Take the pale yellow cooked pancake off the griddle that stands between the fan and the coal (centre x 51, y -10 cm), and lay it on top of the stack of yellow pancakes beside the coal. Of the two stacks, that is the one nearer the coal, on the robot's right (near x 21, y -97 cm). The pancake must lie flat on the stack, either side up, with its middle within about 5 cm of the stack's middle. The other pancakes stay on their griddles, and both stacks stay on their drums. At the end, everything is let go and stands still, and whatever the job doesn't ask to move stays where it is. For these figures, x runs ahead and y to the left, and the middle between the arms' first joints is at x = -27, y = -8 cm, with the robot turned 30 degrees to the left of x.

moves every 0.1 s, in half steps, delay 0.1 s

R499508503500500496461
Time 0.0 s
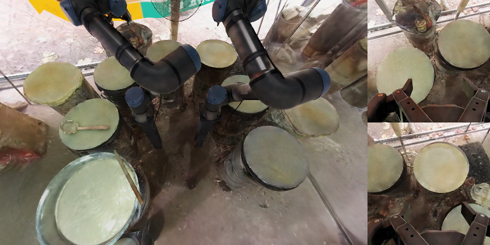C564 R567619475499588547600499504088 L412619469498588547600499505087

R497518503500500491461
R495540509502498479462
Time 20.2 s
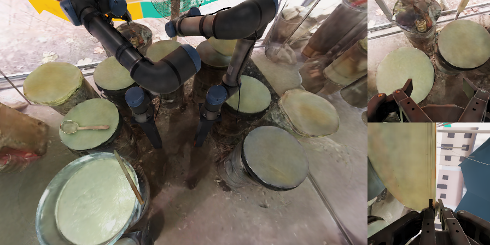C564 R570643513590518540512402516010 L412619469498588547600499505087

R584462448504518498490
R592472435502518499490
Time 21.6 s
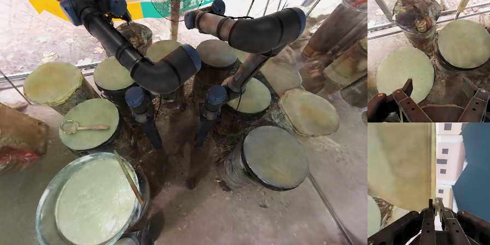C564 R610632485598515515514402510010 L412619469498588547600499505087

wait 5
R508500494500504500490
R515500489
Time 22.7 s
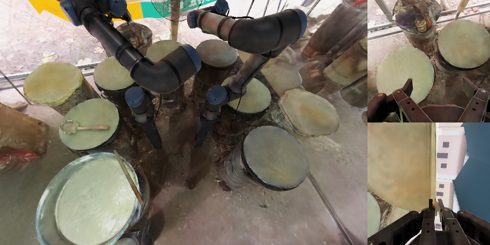C564 R617632480599515506515402509010 L412619469498588547600499505087

R607500425500536500490
R614500421500540500490
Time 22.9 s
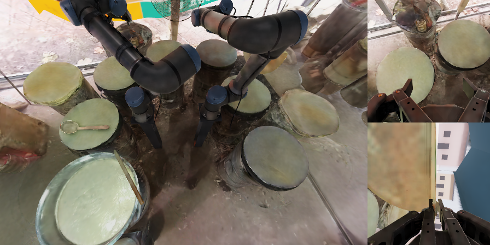C564 R625632474599515496516402508010 L412619469498588547600499505087

R623500417500542500490
R626500418500542500490
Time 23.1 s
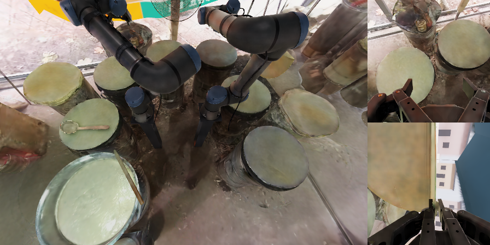C564 R636632467597515483516402506010 L412619469498588547600499505087

R630500418500540500490
R633498419500540500490
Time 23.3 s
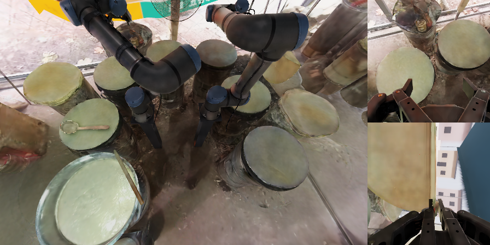C564 R648632459594515470517402503010 L412619469498588547600499505087

R635498419500542500490
R636500418500542500490
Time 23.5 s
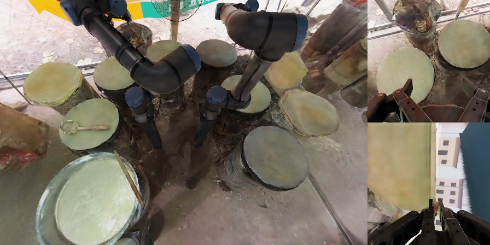C564 R660632451590515458517402501010 L412619469498588547600499505087

R640502416500542500490
R644500415500542500490
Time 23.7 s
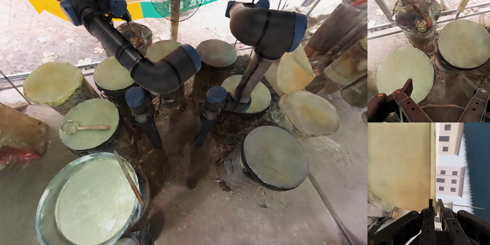C564 R673632444583515446517402499010 L412619469498588547600499505087

R646500414500542500490
R647500413500540500490
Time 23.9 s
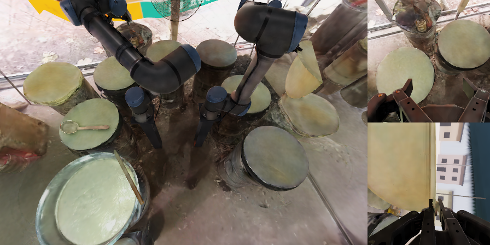C564 R686632436575515436517402496010 L412619469498588547600499505087

R651502411500540500490
R653500411500542500490
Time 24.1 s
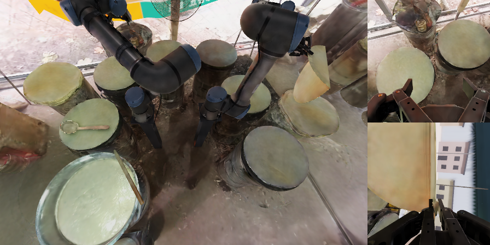C564 R700632428566515427516402494010 L412619469498588547600499505087

R651502407500540500490
R649502401500536500490
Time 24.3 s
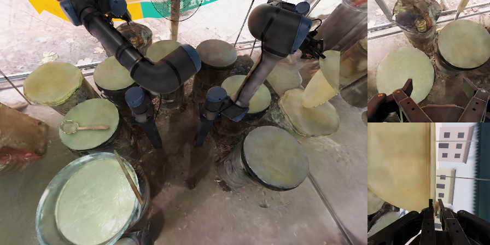C564 R714632419556515418515401492010 L412619469498588547600499505087

R644504395500530500490
R642502391500526500490
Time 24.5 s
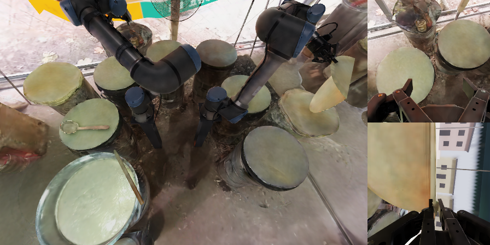C564 R727632410546515413514401490010 L412619469498588547600499505087

R631504385498520501490
R627502381498514501490
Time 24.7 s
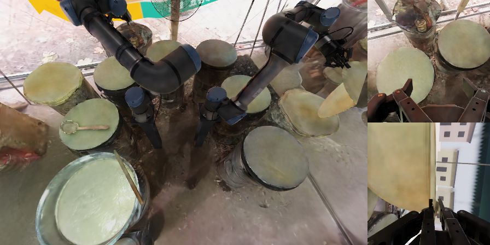C564 R740632400539515409513401489010 L412619469498588547600499505087

R616506381500510500490
R610510383500508500490
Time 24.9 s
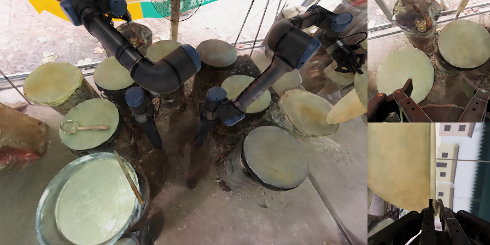C564 R751632389535515408513401489010 L412619469498588547600499505087

R582524409
R561536431501504502490
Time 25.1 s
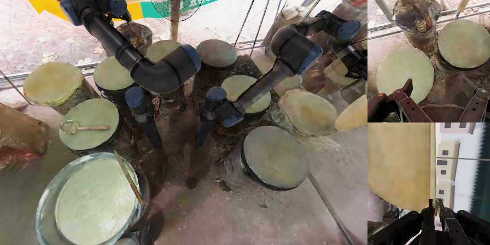C564 R761633379533515407512401488010 L412619469498588547600499505087

R520558476
R496574500
